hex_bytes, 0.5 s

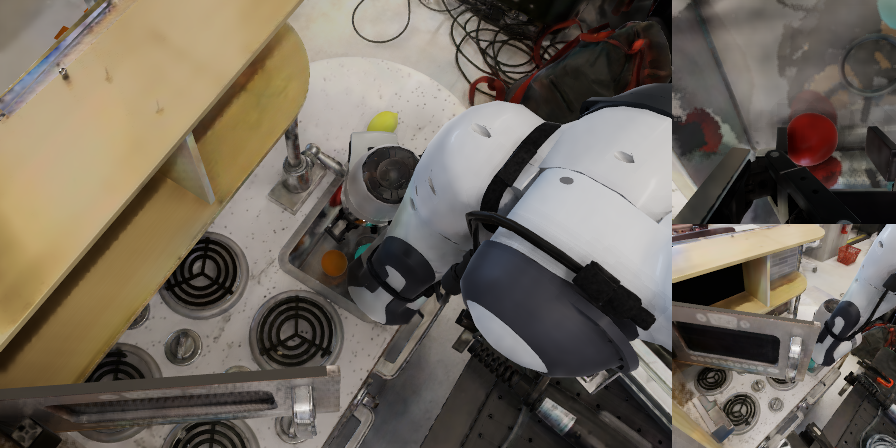R 36 1012 479, -7 95 30, -71 17 -69, 60. Camera 970, 0 91 41, 100 0 0

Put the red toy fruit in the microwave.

80A7F97FF800800800514
